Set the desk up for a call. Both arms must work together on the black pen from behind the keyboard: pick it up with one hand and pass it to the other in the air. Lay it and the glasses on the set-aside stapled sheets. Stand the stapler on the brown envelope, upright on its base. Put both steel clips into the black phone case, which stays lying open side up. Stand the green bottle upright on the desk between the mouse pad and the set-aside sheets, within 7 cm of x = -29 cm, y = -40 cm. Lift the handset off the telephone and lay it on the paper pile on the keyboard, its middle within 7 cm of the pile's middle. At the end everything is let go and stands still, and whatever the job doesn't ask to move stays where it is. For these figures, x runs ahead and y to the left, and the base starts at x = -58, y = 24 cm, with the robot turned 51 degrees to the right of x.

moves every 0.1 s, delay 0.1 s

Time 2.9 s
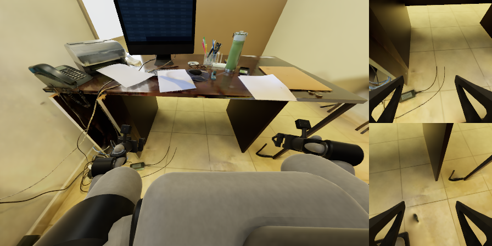C546 R631615332517571569597500476086e587603233 L431628341510553584599500488085e447602217

R502478499e500478500 L501479500e500478499
R501478499e500478500 L500478500e500478500
R501478499e500478500 L499478500e500478500
R501478499e500478500 L501479500e500478500
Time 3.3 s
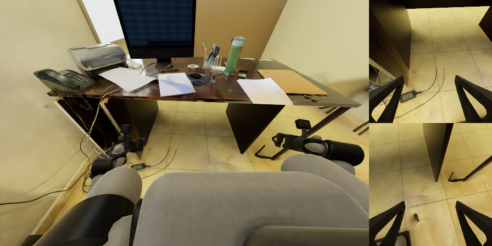C545 R634615334517571569597500475086e589603235 L434628344511553584599500487085e449602219

R501478499e500478500 L501479500e500478500
R501478499e500478500 L500479500e500478499
R501478499e500478500 L500478500e500478499
R501478500e500478500 L500478500e500478499
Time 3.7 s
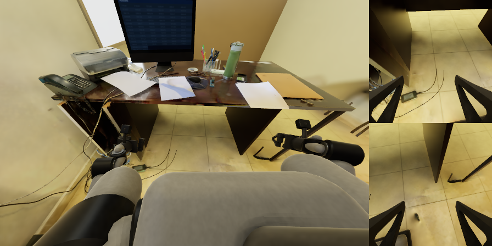C545 R632613332517571569597500475086e587601233 L432626343511553584599500487085e447601219

R501478500e500478500 L500478499e500478499
R500479500e500478500 L500478500e500478499
R500479500e500478500 L500478500e500478500
R500478500e500478500 L500478500e500478500
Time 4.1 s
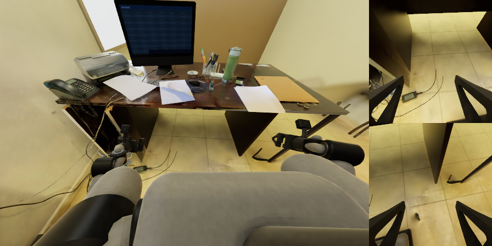C546 R632613333517571569597500475086e587601234 L432626343511553584599500487085e447600218

R500478500e500478500 L500479500e500478500
R500479500e500478500 L500479500e500478500
R500479500e500478500 L500478500e500478500
R500478500e500478500 L500478500e500478500
